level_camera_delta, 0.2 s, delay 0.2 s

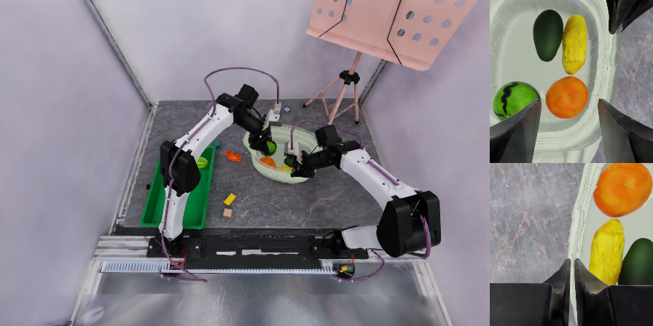R 159 729 363, -73 68 9, 14 2 99, 4. L 71 666 457, 78 59 -21, -20 -9 -98, 57. Camera 855, -3 87 49, 100 3 0

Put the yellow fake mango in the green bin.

R500500500500500500496 L576562502492505497499
